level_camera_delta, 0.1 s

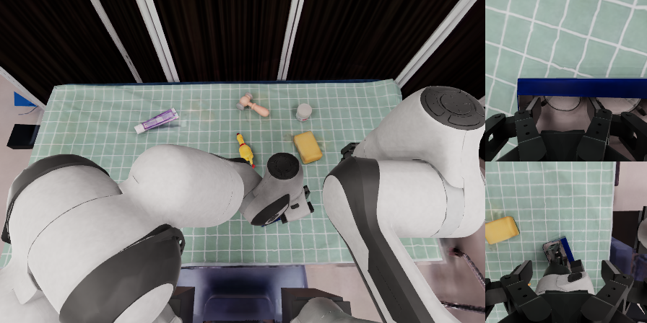R 234 576 165, -1 100 0, 1 0 -100, 85. L 153 850 183, 19 98 -5, -93 17 -33, 57. Camera 880, 0 93 37, 100 0 0

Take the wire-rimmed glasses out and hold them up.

L497500499500500500501
